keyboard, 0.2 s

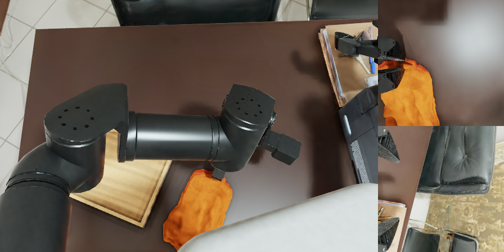R 373 635 463, -27 59 76, 94 0 33, 92. L 73 819 161, -14 94 -31, -38 -34 -86, 11. Camera 831, 0 94 33, 100 0 0

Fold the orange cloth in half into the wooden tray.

L> x11
